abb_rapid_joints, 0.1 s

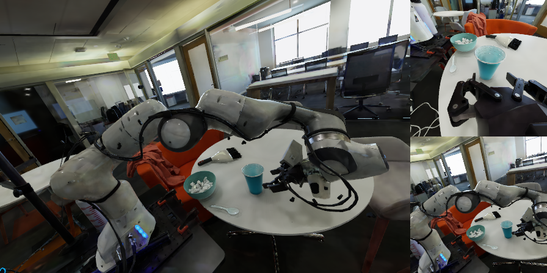R joints -38 68 -14 -57 42 69 25, 498 -288 86, -14 86 -49, 99 17 0, 88. Camera 48 -582 550, 52 77 -37, 74 -62 -25
MoveAbsJ [-37.6,67.5,-13.8,-56.5,42.4,68.9,25.5], vmax, fine, tool0;
g_MoveTo 87.6;

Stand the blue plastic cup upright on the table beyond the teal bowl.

MoveAbsJ [-35.7,65.3,-14.1,-61.9,42.3,71.7,24.0], vmax, fine, tool0;
g_MoveTo 87.9;
